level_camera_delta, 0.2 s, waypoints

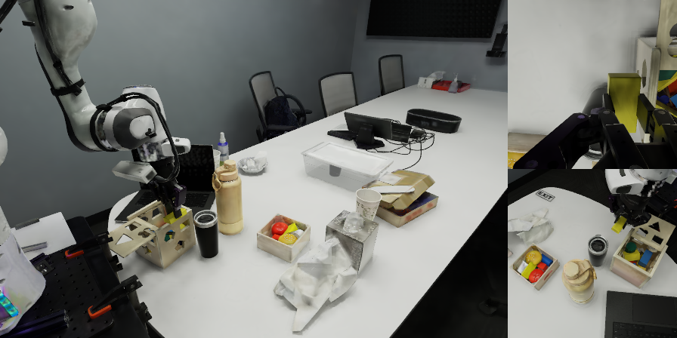R -234 478 691, 12 99 -7, -80 14 58, 29. Camera 675, -1 45 89, 100 2 0

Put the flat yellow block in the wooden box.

R461486544498499500472
